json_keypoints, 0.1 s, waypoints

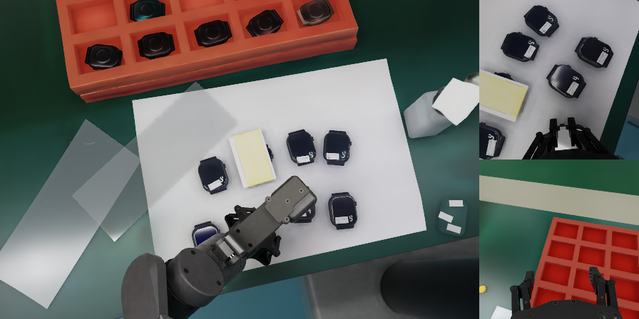R 469 -319 211, 78 25 -58, 29 -96 -2, 72. L 176 343 29, 26 -49 -84, -88 -48 1, 15. Camera 120 403 768, 21 -5 -98, -20 -98 1
{"right": {"points": [376.3, -349.1, 280.7, 456.0, -275.2, 212.0, 482.7, -363.6, 210.0]}, "left": {"points": [145.1, 401.4, 129.1, 160.4, 334.8, 29.0, 191.0, 351.3, 28.7]}}

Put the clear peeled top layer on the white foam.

{"left": {"points": [144.2, 399.8, 129.5, 162.9, 335.4, 28.9, 188.2, 349.3, 28.9]}}
